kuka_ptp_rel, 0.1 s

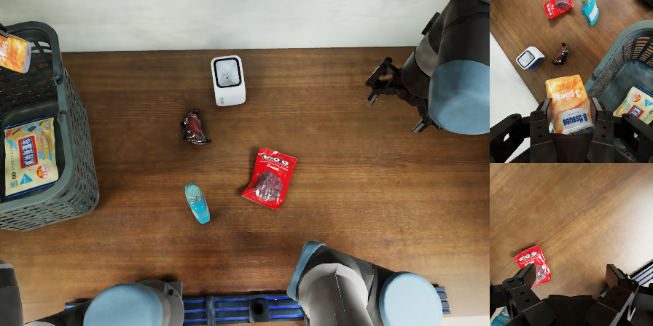R joints -203 -117 115 -89 -90 17, 332 -246 340, 1 -1 -100, -64 -77 0, 85. L joints -160 -95 86 -80 -115 153, 405 431 456, 13 -40 -91, -71 60 -37, 44. Camera 19 57 894, 37 -4 -93, -4 -100 2

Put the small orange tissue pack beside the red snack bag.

L: PTP_REL {A1 -2.14, A2 1.62, A3 1.97, A4 -2.98, A5 -1.06, A6 -2.71}
L: GRIP(5.7)
